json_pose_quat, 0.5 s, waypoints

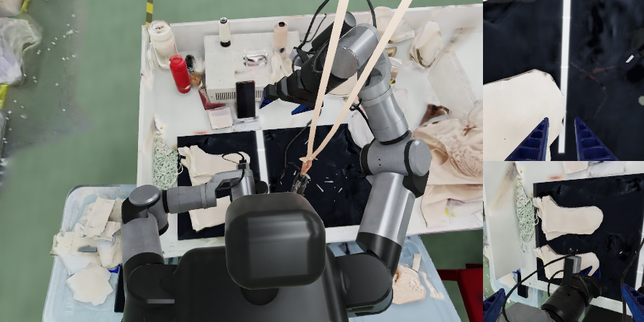R 462 -100 421, 17 47 -86, 3 -88 -48, 103. L 330 -19 45, 26 -11 -96, 4 -99 12, 26. Camera -27 24 1214, 40 -2 -92, -8 -100 -2
{"right": {"position": [0.462, -0.100, 0.421], "rotation": [0.246, -0.966, 0.004, -0.085], "gripper": 0.103}, "left": {"position": [0.330, -0.019, 0.045], "rotation": [0.057, 0.990, 0.028, 0.129], "gripper": 0.026}}

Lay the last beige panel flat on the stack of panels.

{"left": {"position": [0.339, -0.019, 0.036], "rotation": [0.058, 0.989, 0.029, 0.130], "gripper": 0.024}}
